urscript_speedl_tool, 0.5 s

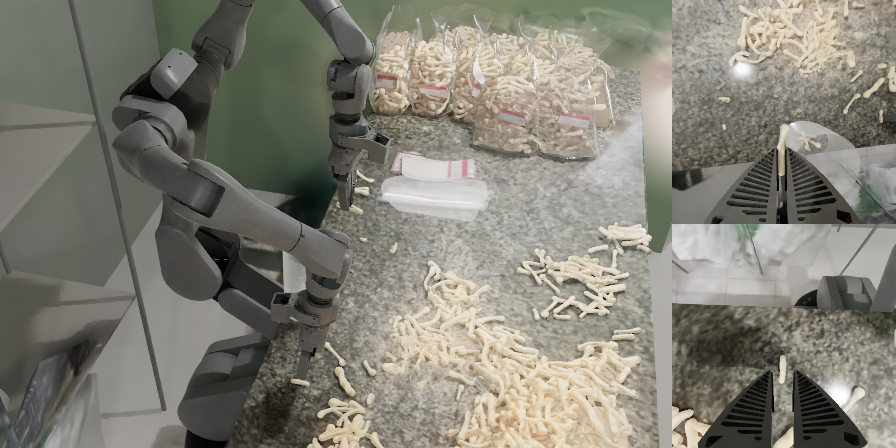R -73 1431 1241, -17 99 3, 20 0 98, 26. L 25 1218 1566, -2 100 -1, -35 -2 -94, 9. Camera 1481, 0 63 77, 100 0 0

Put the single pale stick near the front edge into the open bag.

speedl(in_tool([0.000, 0.000, 0.000, 0.00, 0.00, 0.00]), a=5) # right
rq_move(196) # right
speedl(in_tool([-0.103, 0.167, 0.073, 0.03, 0.00, 0.28]), a=5) # left
rq_move(237) # left
